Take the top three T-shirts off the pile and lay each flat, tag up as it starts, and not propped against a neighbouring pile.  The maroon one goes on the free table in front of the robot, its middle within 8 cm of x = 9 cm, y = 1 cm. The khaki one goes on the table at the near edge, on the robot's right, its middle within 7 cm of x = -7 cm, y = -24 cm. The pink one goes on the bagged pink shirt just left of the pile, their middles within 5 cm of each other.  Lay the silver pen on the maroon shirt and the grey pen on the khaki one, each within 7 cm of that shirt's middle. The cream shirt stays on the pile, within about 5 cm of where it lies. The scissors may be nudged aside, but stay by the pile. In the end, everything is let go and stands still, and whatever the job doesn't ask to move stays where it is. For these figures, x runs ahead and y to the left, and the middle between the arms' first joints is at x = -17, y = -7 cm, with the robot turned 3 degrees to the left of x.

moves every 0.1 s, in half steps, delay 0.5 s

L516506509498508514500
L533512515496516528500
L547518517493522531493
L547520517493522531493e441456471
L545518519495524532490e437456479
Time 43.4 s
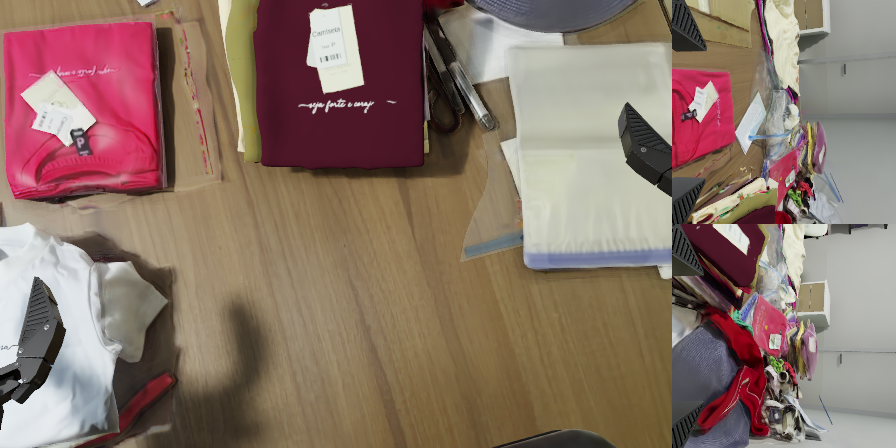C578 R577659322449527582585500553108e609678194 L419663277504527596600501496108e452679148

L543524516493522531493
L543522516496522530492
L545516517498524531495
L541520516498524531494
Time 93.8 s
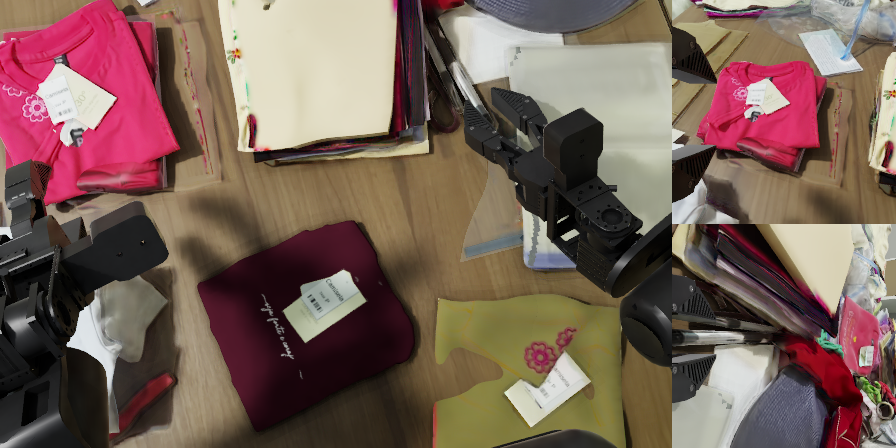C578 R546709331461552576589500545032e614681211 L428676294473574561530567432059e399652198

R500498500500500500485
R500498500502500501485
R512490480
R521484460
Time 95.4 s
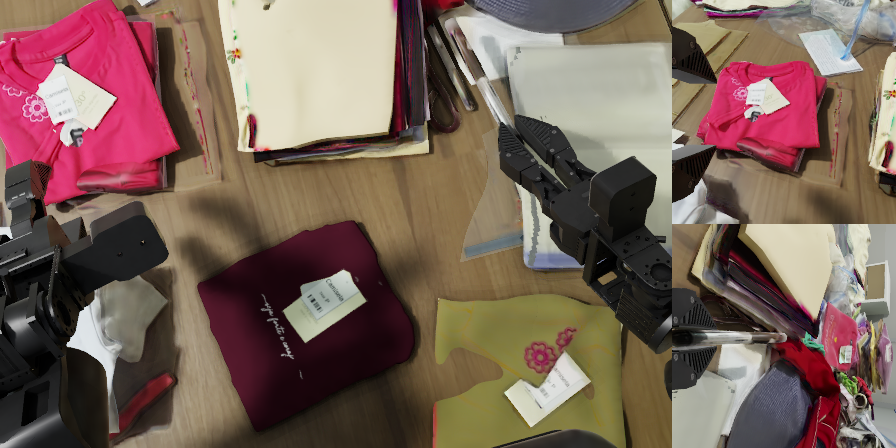C578 R552697319460547579589500545016e621671195 L428676294473574561530567432059e399652198

R506498471501498502490
R510494442503498503490
R516500426502498501490
R513502423502498501490
R515502421502498501490
R512504418501496502490e521398437
R510506420501494502490e522398450
R504510416499494502490
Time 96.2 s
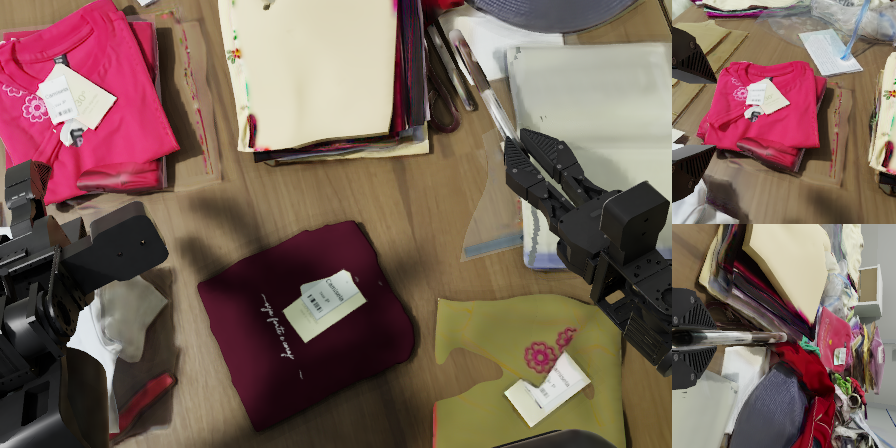C578 R553695313459544580589500546016e623665187 L428676294473574561530567432059e399652198

R504510418499494502490
R488510422498490501490
R476510423498486499490e516438494
R470504427499486502490e516448500
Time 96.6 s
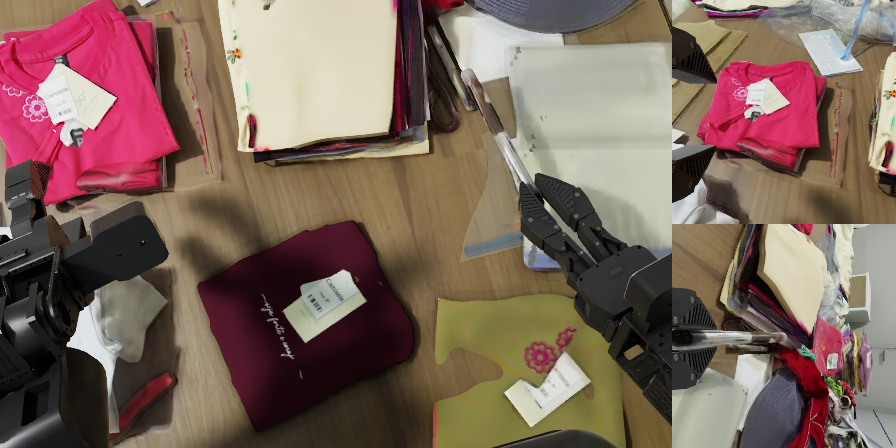C578 R556693299456540581588499548016e626647173 L428676294473574561530567432059e399652198

R457510438498482501490
R442510449496478499490
R437506456496478499490
R430502466498478499490
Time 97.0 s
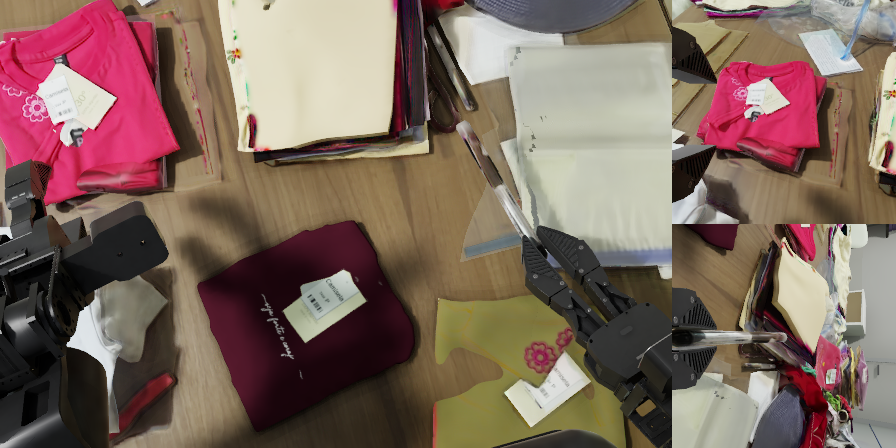C578 R554693284451538579585499553016e627632166 L428676294473574561530567432059e399652198

R426502474498476499490
R425500479498476499490
R426502482499478498490
R424504481499478498490
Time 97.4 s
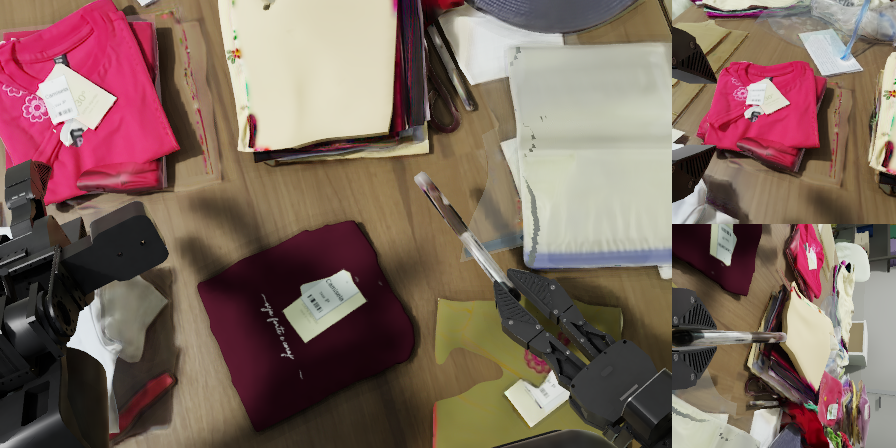C578 R545694272441539571577500564016e630627168 L428676294473574561530567432059e399652198

R426504484498478499490
R430514485499480498490
R435520488499484496490
R445518489499486498490e474562518
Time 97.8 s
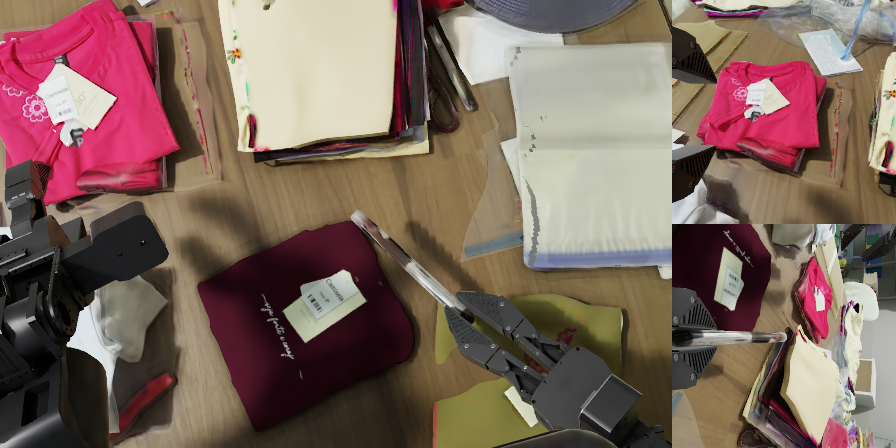C578 R532696266432542560566500575016e633633172 L428676294473574561530567432059e399652198

R462512494499492498490
R474516497499496498490
R476518496499496498490
R480522497
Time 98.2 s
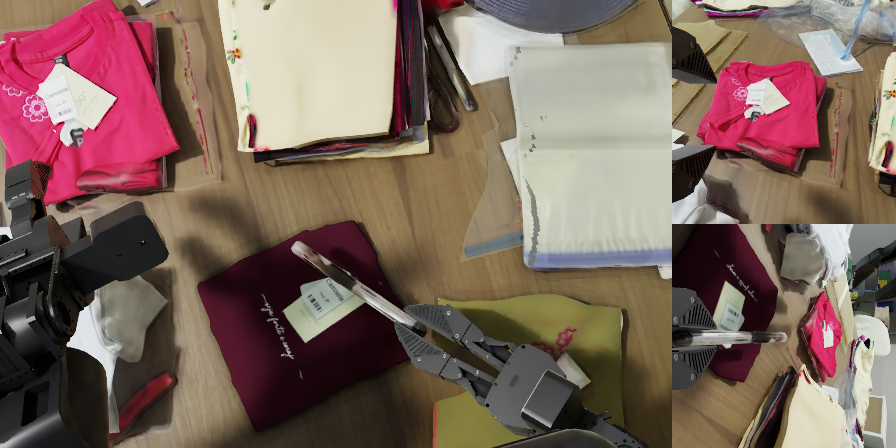C578 R518700262426546549555500584016e632645178 L428676294473574561530567432059e399652198

R484516498499498498490
R488514497
R488510499501496498490
R488512497
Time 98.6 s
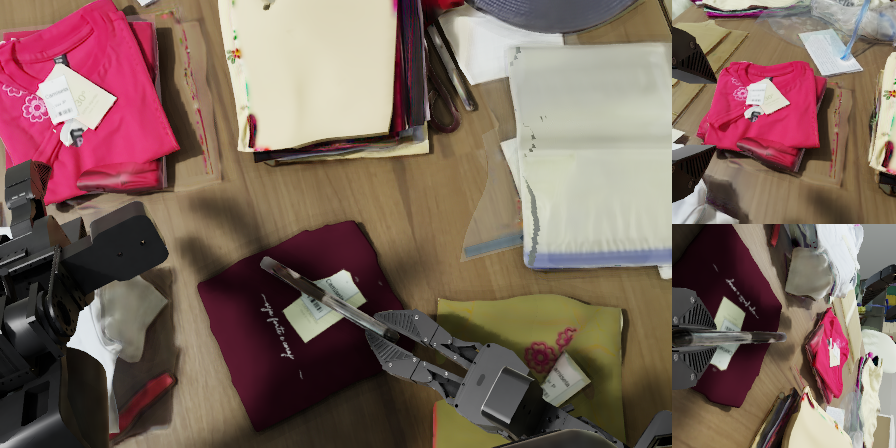C578 R511703261424549544550500587016e628654180 L428676294473574561530567432059e399652198

R488510499499498498490
R488512497
R492504500
R496504499500498500515
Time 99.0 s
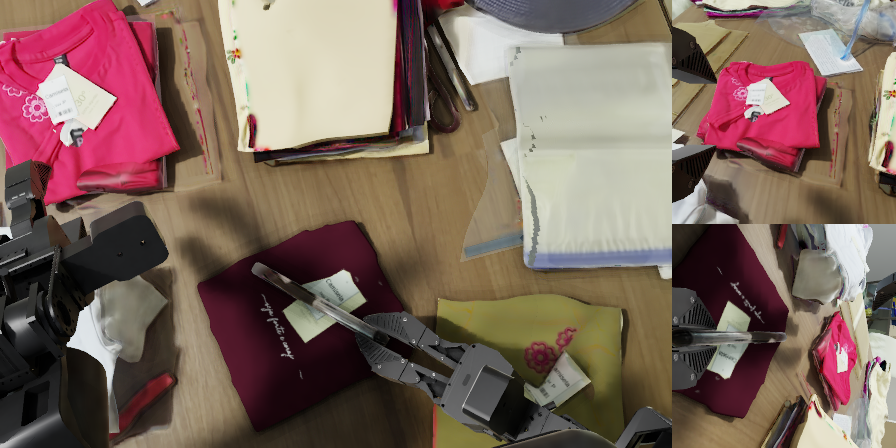C578 R509707260425550542549500587016e626658181 L428676294473574561530567432059e399652198

R498502499500498500515
R498502499500500500513
R499502502500500500506
hold
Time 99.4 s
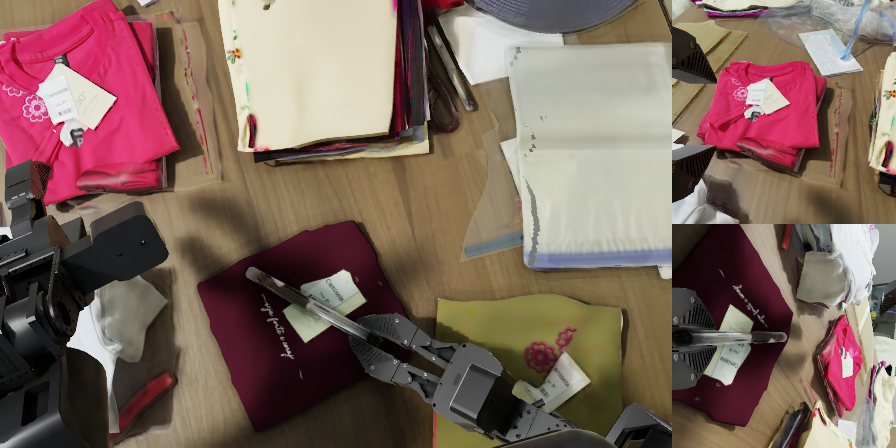C578 R507709260425552541548500588016e624660182 L428676294473574561530567432059e399652198

hold
hold
hold
hold
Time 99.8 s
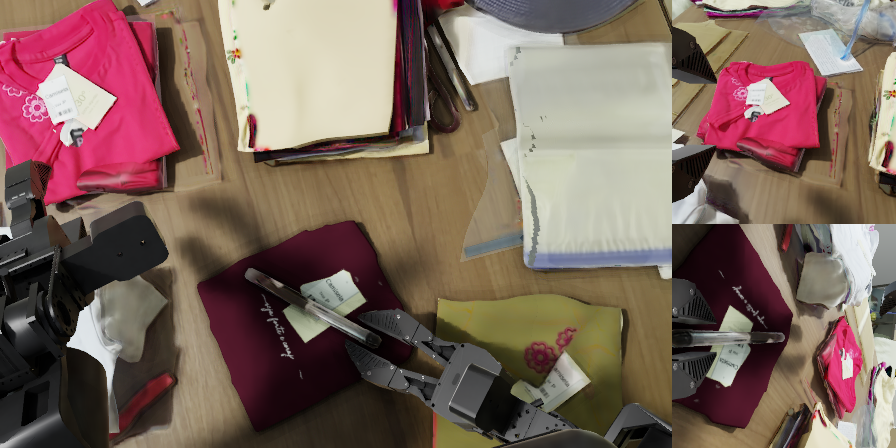C578 R507709260425552541548500588028e624660182 L428676294473574561530567432059e399652198

hold
hold
hold
R505464512503502503500
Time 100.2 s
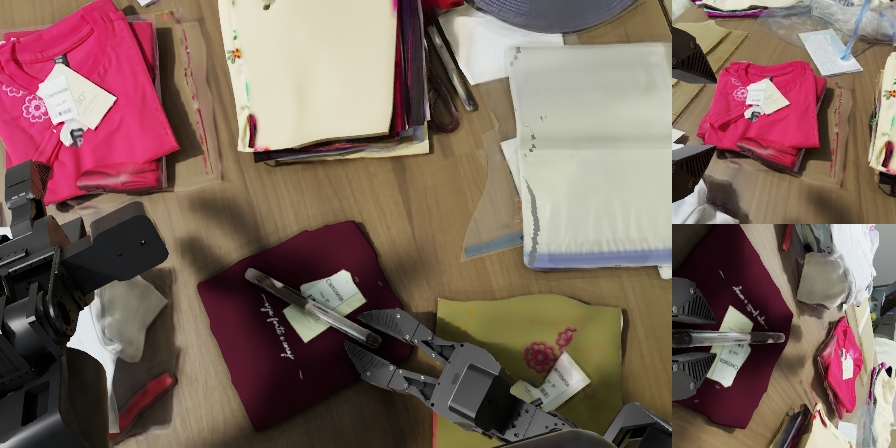C578 R507709260424552540547500588029e624661182 L428676294473574561530567432059e399652198

R510428524505502505500
R522436541503506505500
R533464555503510505500
R533482553503512503500
R537488556503512503500
R538490558501512502500
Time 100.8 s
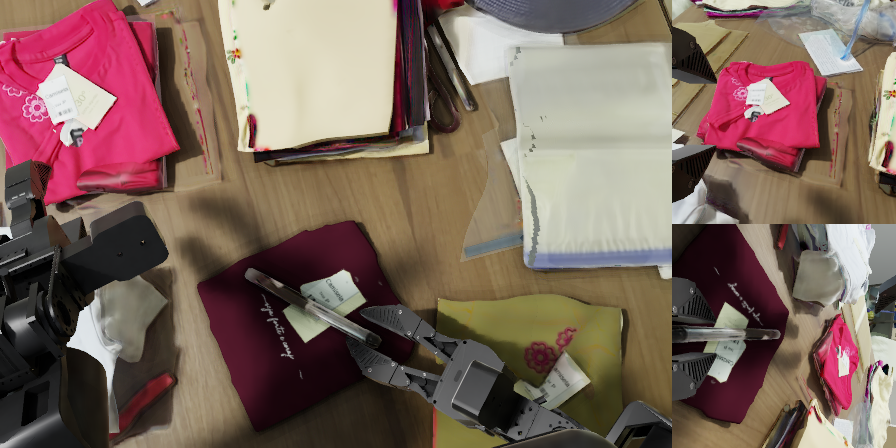C578 R507705262424550541548500588029e624660182 L428676294473574561530567432059e399652198

R541496561502514501500
R539496563504514501500
R538498564504514501500
R540498565501514502500
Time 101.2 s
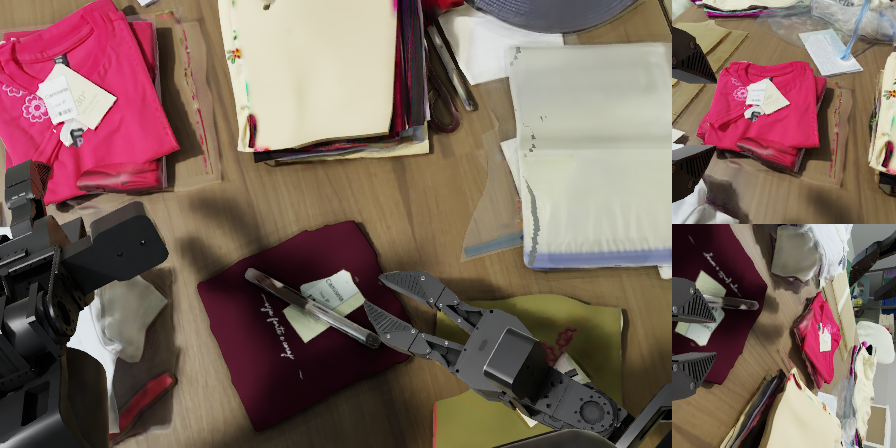C578 R513698271425547547553500585029e623660181 L428676294473574561530567432059e399652198

R540500567502516501500
R539502569502518499500e489528526
R535500568502518501500e493530533
R523498544502510501500
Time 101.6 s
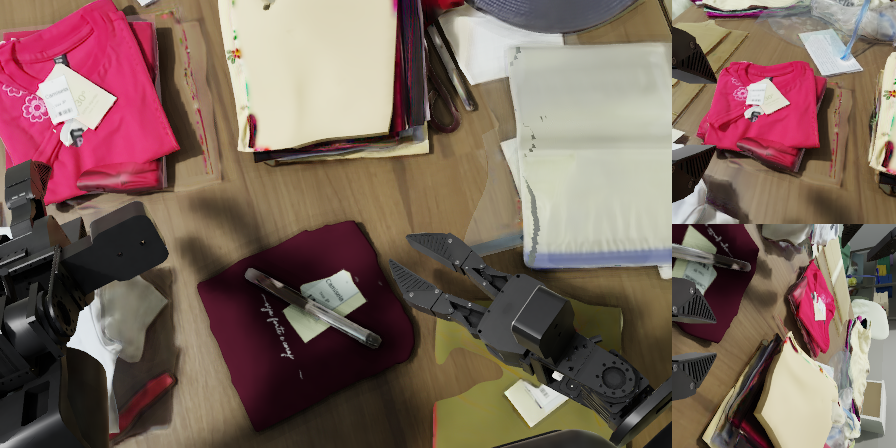C578 R520697283429545554561500580029e620663180 L428676294473574561530567432059e399652198

R523500544501512498500
R528504557499518498500
R530500571500522500500e483536545
R519496545502512501500e504518536
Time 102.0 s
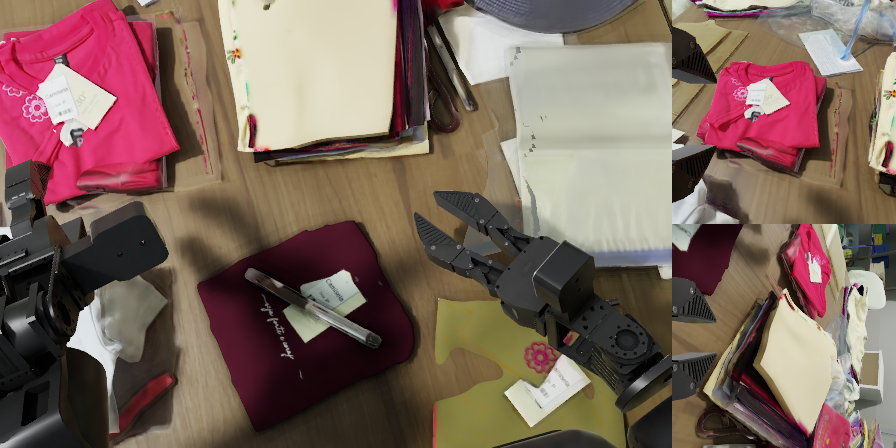C578 R528697296435544562569501572029e616668183 L428676294473574561530567432059e399652198

R519502545501512498500
R525506559497520497500
R524502565497522497500
R514494545500516500500e492522545
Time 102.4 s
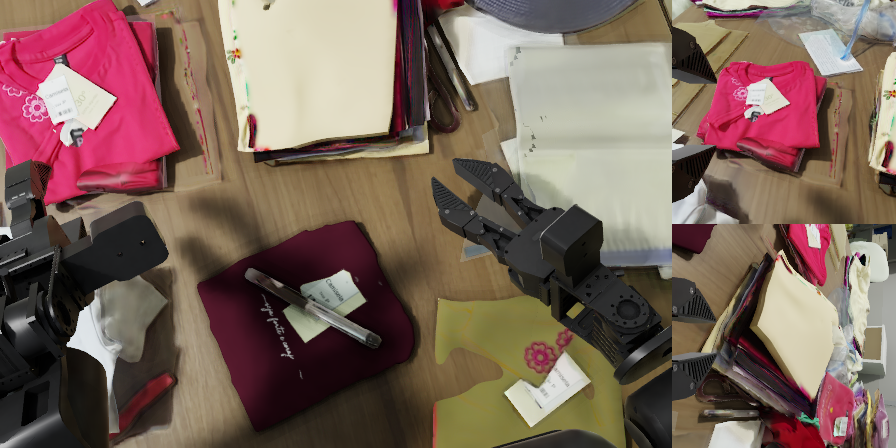C578 R533698306443545568577501564029e612673188 L428676294473574561530567432059e399652198

R511498536500512500500e503512540
R513504535499510498500
R511500534499510498500
R509498527500510500500
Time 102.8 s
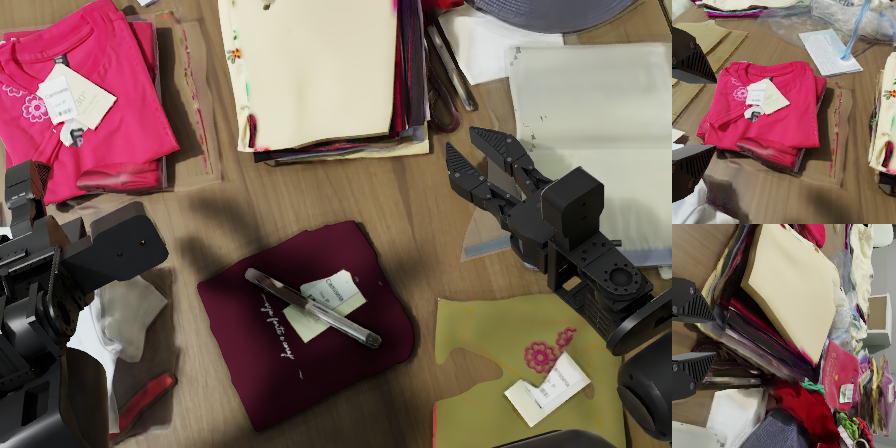C578 R538699317452548574584500554029e609679195 L428676294473574561530567432059e399652198

R507498521500508500500e505504526
R506502516498506499500e513500527
R506500516
R506500514501504498500
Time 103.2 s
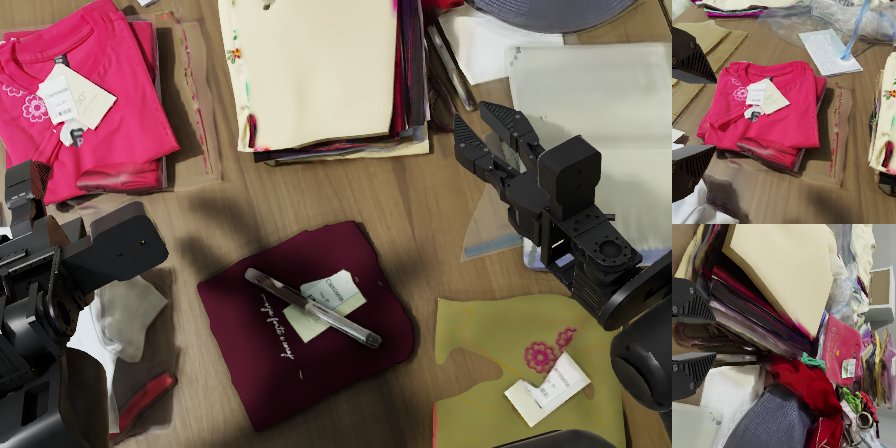C578 R541700324460549577589500546029e606682203 L428676294473574561530567432059e399652198

R506502514501506498500
R503502513498506499500
R502502507e514498518
R499498504e522494512
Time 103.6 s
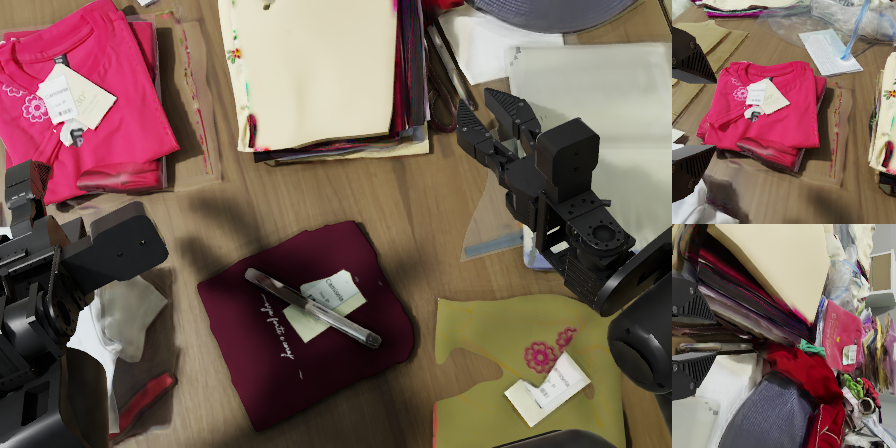C578 R542700328464549579591500541029e605684207 L428676294473574561530567432059e399652198

R503500503
hold
hold
hold
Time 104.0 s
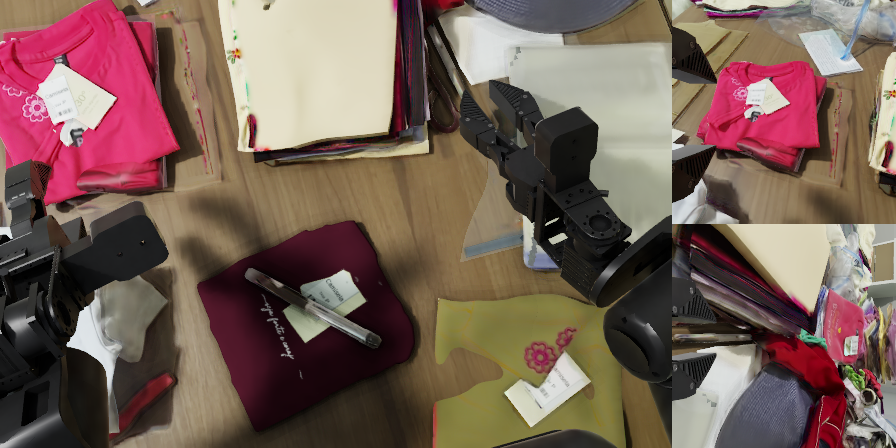C578 R543700331467550580592500538029e604685209 L428676294473574561530567432059e399652198

R495516511500500500495
R492532523496500499495
R489540526495500496494
R486536529
R489530516e511498522
R495526503e518494511
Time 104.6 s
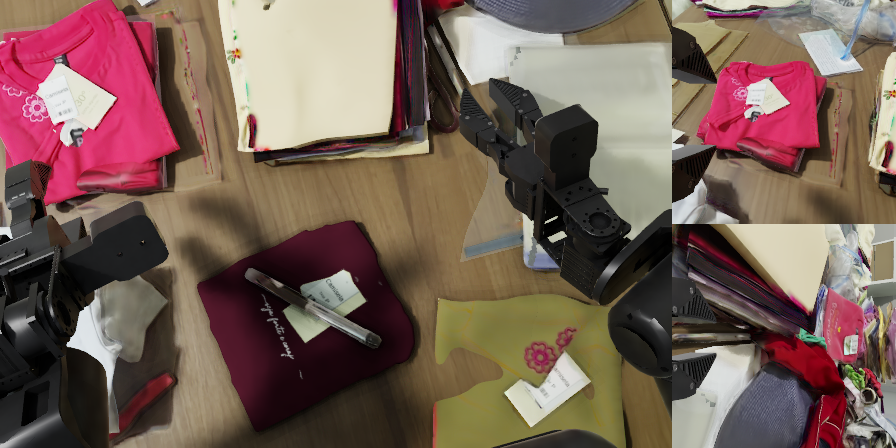C578 R544701332467550580593500538029e606685212 L428676294473574561530567432059e399652198

R504522501498500499493
R506522500496500499493
R502512499498500499478
R499504498500500500481
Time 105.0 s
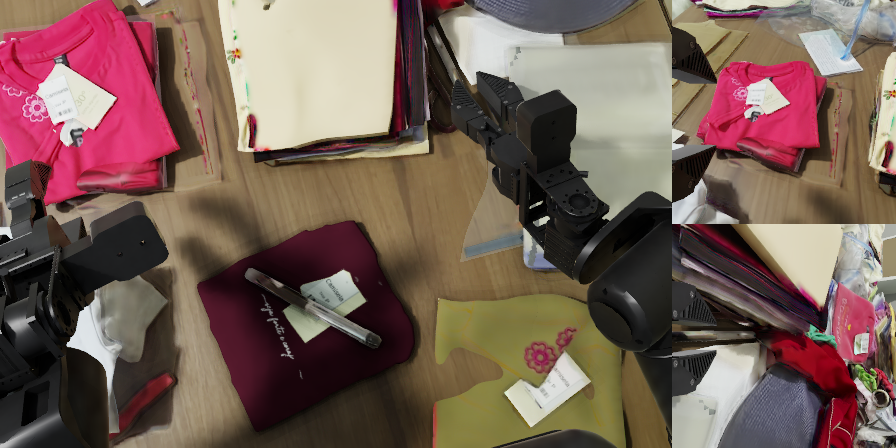C578 R542708337468552579593500537024e605685216 L428676294473574561530567432059e399652198

R497502497500500500489e510496503
R499504496498500499490e512496503
R506494477500498500490
R516484457500498500490
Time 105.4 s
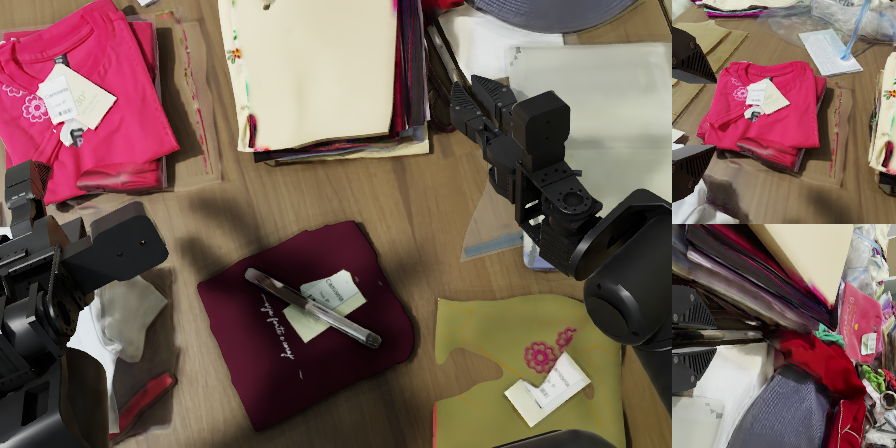C578 R542711338468553579593500537015e607685217 L428676294473574561530567432059e399652198

R520470451502500501490
R520460458506500502490
R517448461508500502490
R517440461510500503490
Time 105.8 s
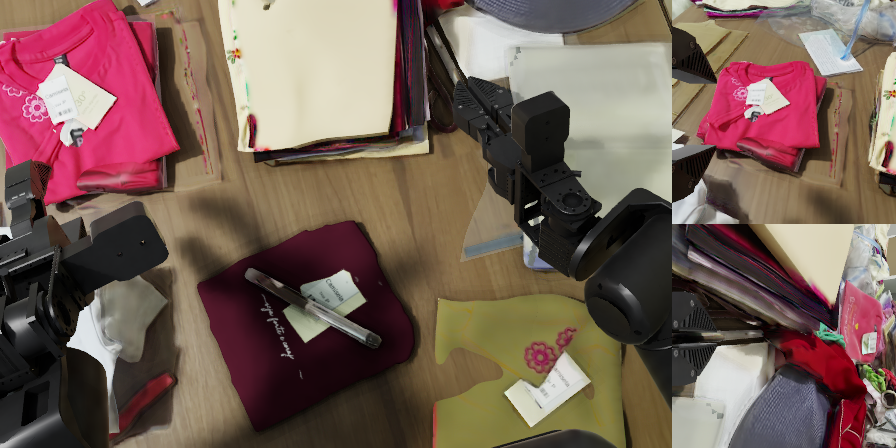C578 R542711337468553579593500537010e609684216 L428676294473574561530567432059e399652198

R509462475506500502490
R505490489
hold
hold
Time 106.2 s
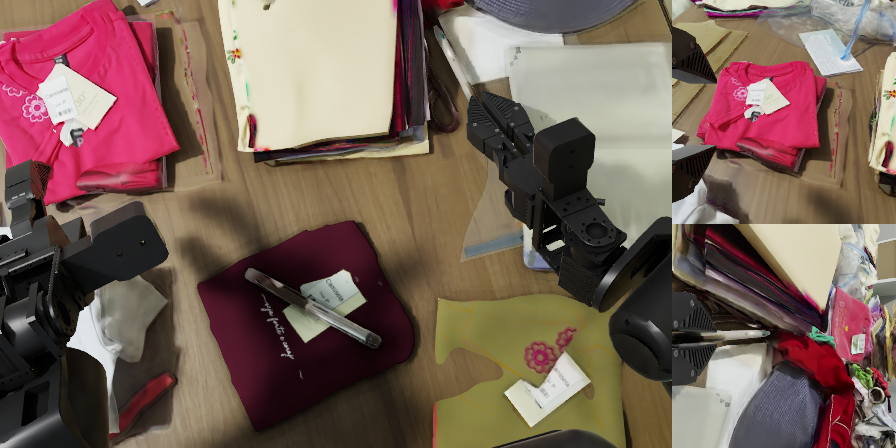C578 R545704329467550580593500538010e613681209 L428676294473574561530567432059e399652198

hold
hold
hold
hold
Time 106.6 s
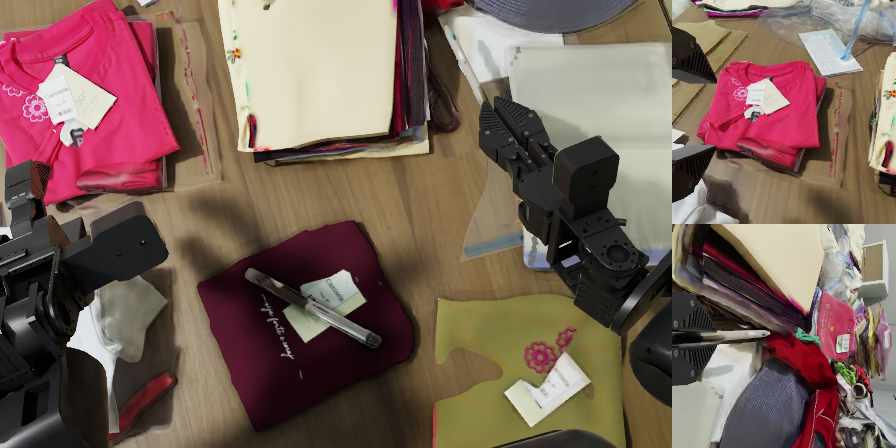C578 R547698325467547582593500538010e616678203 L428676294473574561530567432059e399652198

hold
R506498471502498501490
R512496441504496501490
R517500424504496501490
R512506447
R512508447500498500490
R515498438503496503490
R517504422501494502490
R515508446
R515508446
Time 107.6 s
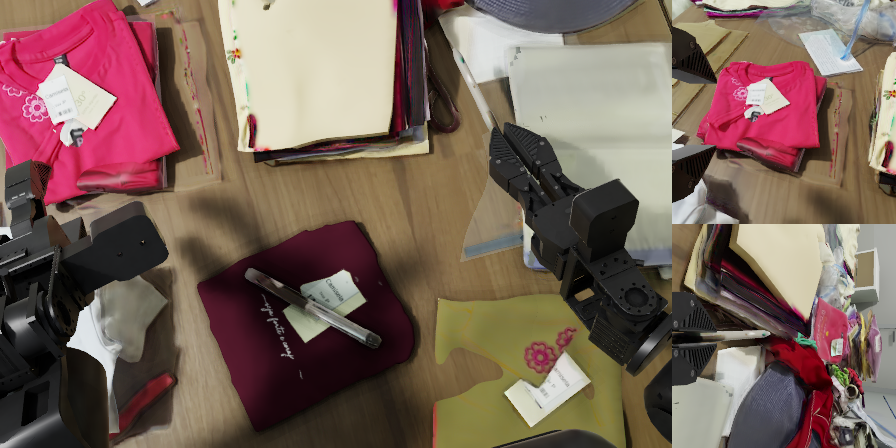C578 R549696315465544583592500539010e621669192 L428676294473574561530567432059e399652198

R515500438502496501490
R519508424500494500490e525404461
R515514446e520434481
R515514446497496497490
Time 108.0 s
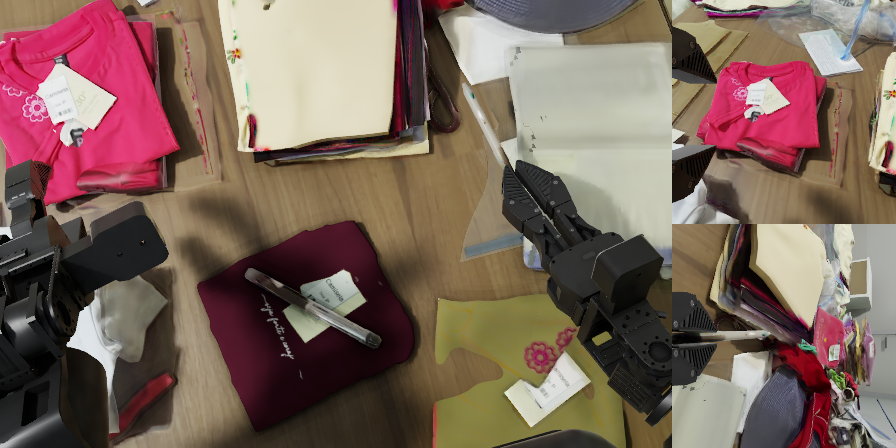C578 R552696304462541583591500542010e626656180 L428676294473574561530567432059e399652198

R517506436498496499490
R521514423496494499490
R517512447
R519514447495498496490
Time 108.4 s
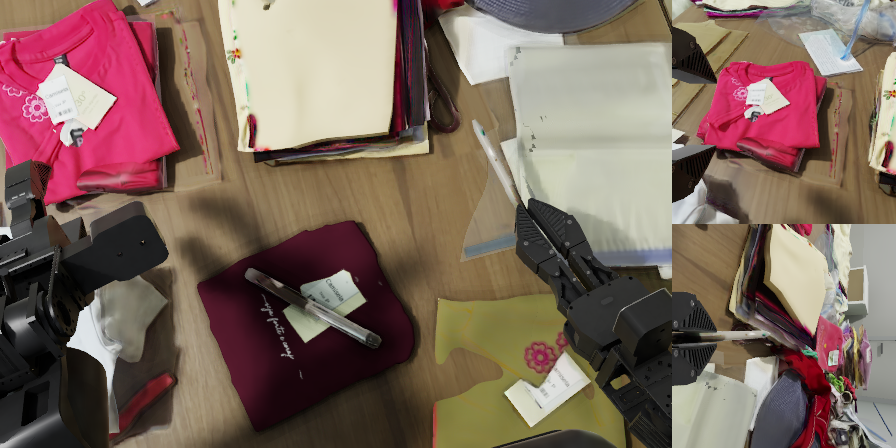C578 R554695293460540582590500544010e630641173 L428676294473574561530567432059e399652198

R519506439497496497490
R523512425496494499490
R516512448
R517516447495496496490
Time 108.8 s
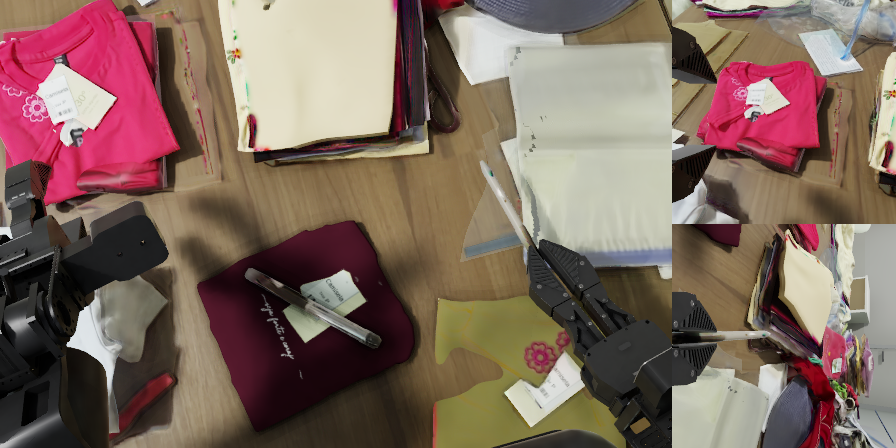C578 R557695281457540581588500547010e631628169 L428676294473574561530567432059e399652198

R517508436497494497490
R523516423495494496490
R516514448
R512518449495498496490e488478492
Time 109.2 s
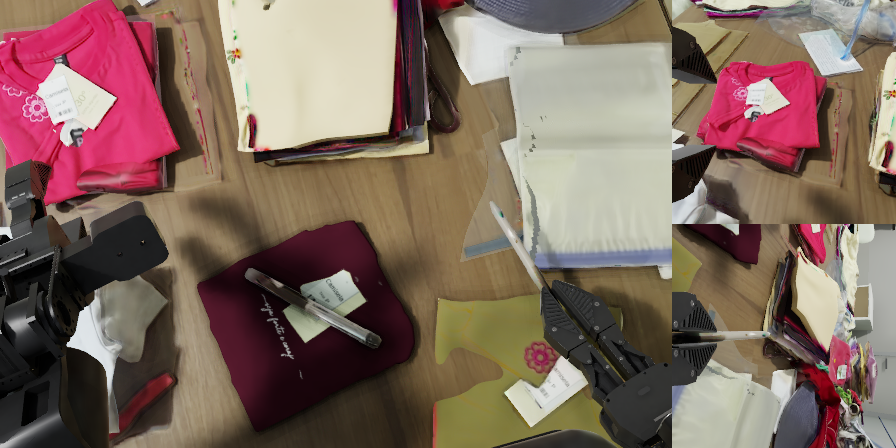C578 R561696270455541579587500549010e631616167 L428676294473574561530567432059e399652198

R512516441496496499490
R516522436494496498490
R511518451495496496490
R503522466495498496490
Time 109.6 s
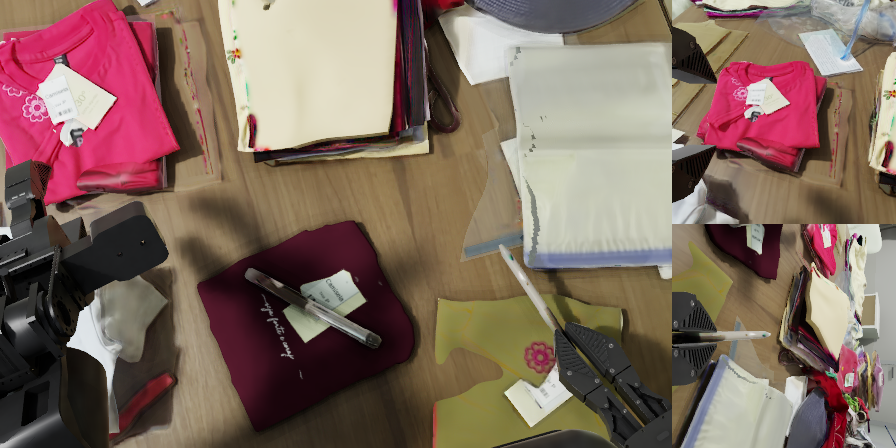C578 R564698258453543577585500553010e630608167 L428676294473574561530567432059e399652198

R501524475495498496490
R499524481
R498520485498498499490
R499516489
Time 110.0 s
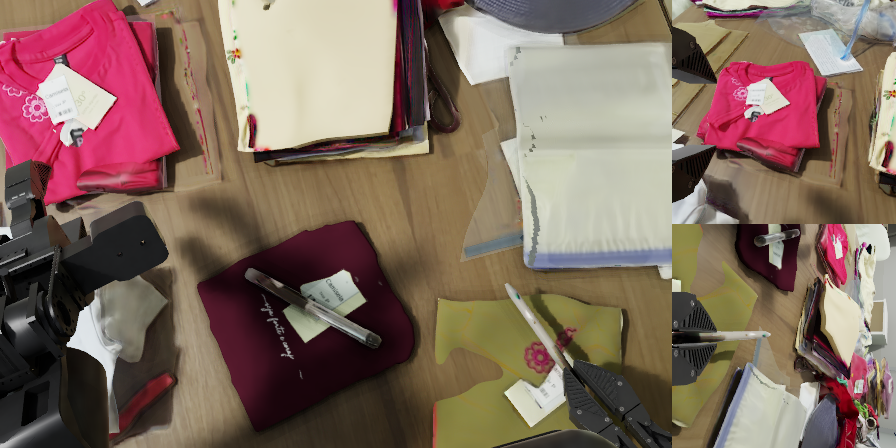C578 R566701248451546574584500555010e629604166 L428676294473574561530567432059e399652198

R498512491498498499490
R496512491
R496512491498498499490
R496512491496498499490
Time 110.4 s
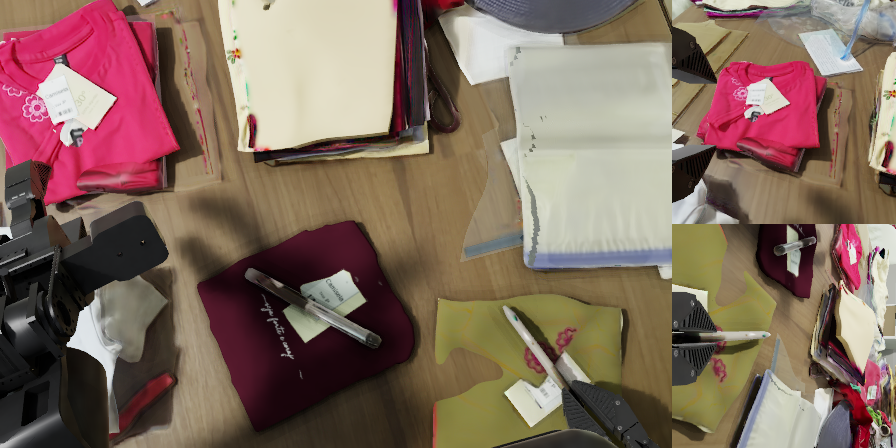C578 R567705243451549572583500556010e628604166 L428676294473574561530567432059e399652198

R496510493
R497504495500500500515
R497502497500500500515
R498502499500500500513
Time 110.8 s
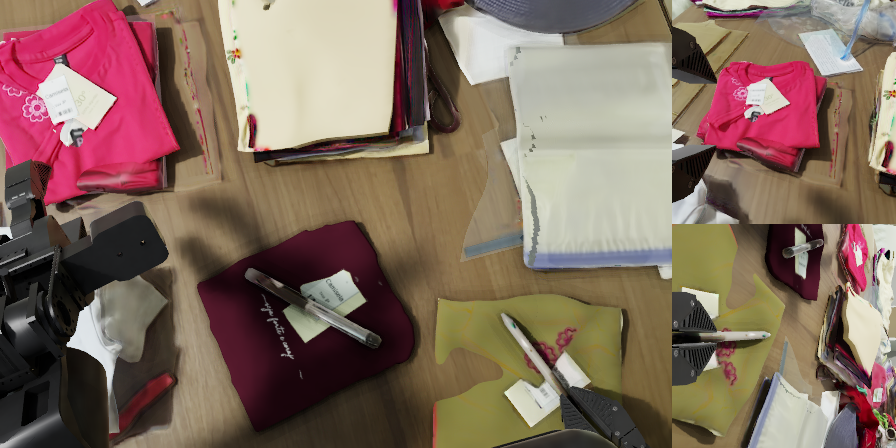C578 R567708241451550571583500556010e628606165 L428676294473574561530567432059e399652198

R498500499500500500506
hold
hold
hold
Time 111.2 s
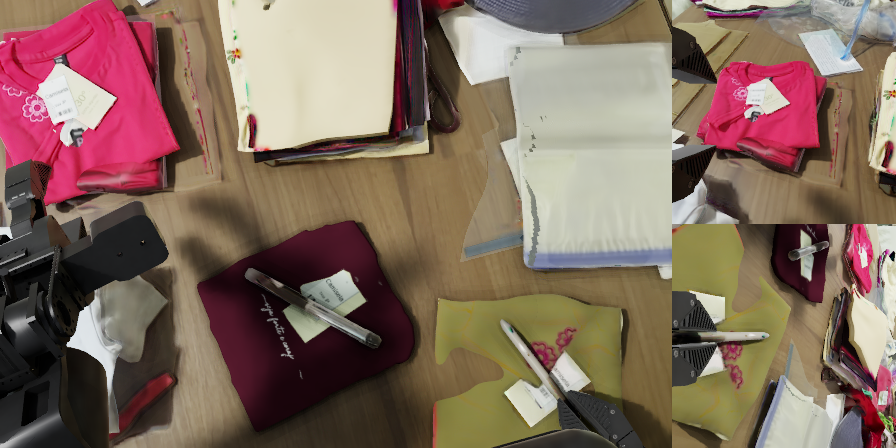C578 R567709240451552570582500557015e628606165 L428676294473574561530567432059e399652198

hold
hold
hold
hold
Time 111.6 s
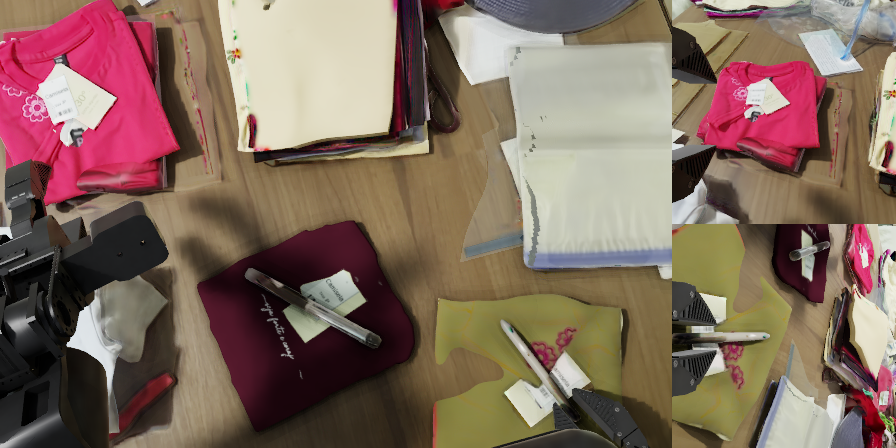C578 R567709240451552570582500557024e628606165 L428676294473574561530567432059e399652198

hold
R500474506503500503500
R503448513505500504500
R506440524507502504506
R507442535509502507506
R504446553514504510514
R503450563518504511512
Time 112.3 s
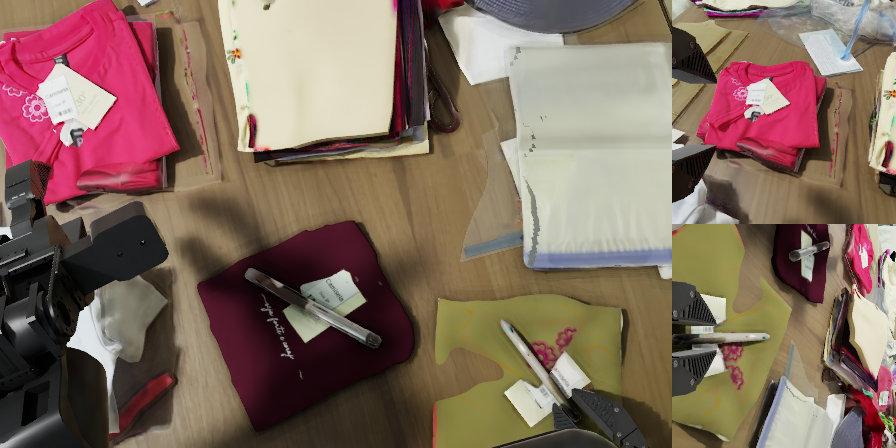C578 R566708240451551571582500557024e628605165 L428676294473574561530567432059e399652198

R501470542512502508508
R500490515
hold
hold
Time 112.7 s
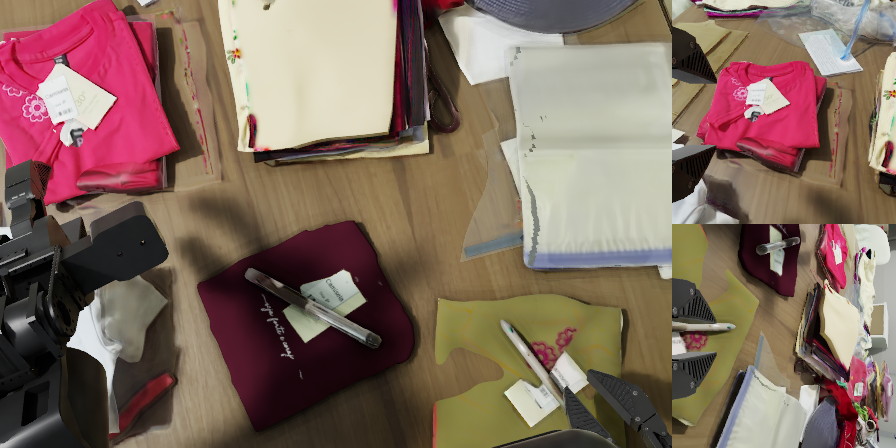C578 R567697247450544575583500555029e629601167 L428676294473574561530567432059e399652198

hold
hold
hold
hold
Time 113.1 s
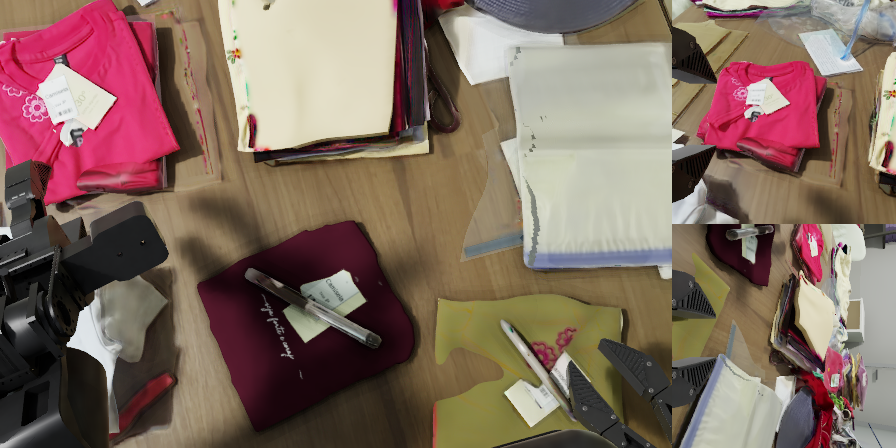C578 R567692253450537578584500554038e630603168 L428676294473574561530567432059e399652198

hold
hold
hold
hold
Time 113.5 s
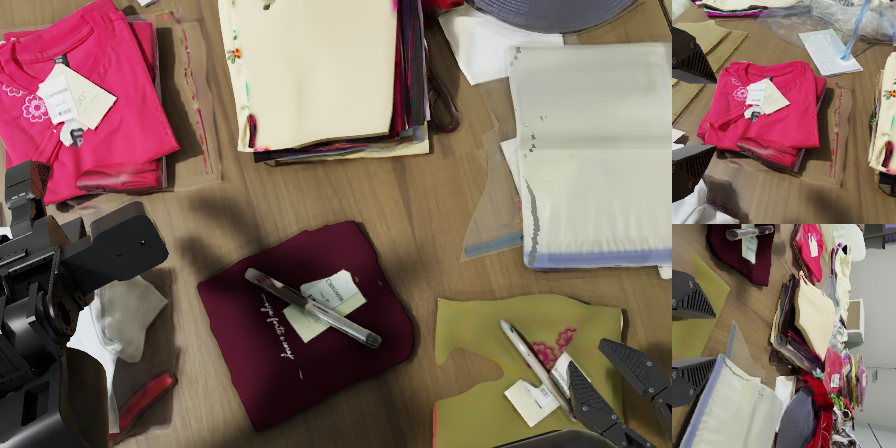C578 R567692253450537578584500554038e630603168 L428676294473574561530567432059e399652198

hold
hold
hold
hold
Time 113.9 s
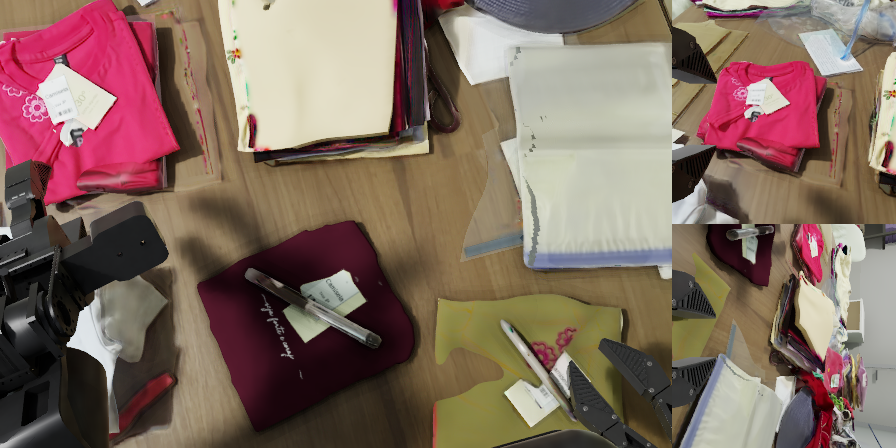C578 R568692253450537578584500554038e630603168 L428676294473574561530567432059e399652198

done
